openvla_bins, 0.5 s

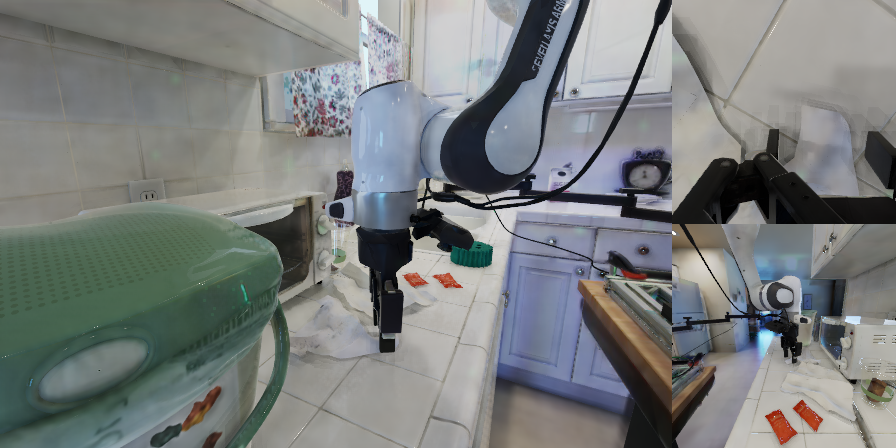R 70 163 482, 3 97 23, 0 23 -97, 66. Camera 287, -2 -97 -23

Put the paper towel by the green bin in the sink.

128 128 128 128 128 128 9
